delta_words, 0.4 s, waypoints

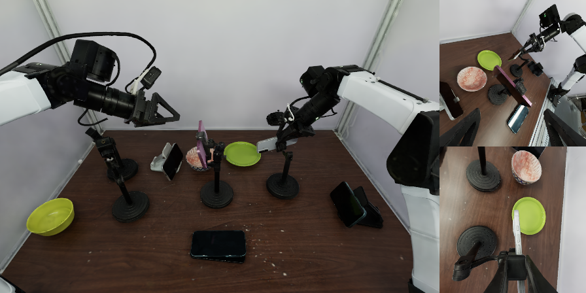R 202 408 550, -52 84 15, -20 -29 94, 22. L -131 279 452, 81 51 29, 56 -52 -64, 87. Camera 583, 0 63 77, 100 0 0

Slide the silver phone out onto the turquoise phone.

R left 7 up 54 near 36 tipaway 1 tipleft 1 close 22 L right 66 up 37 near 29 tipnear 7 cw 6 tipright 9 open 1
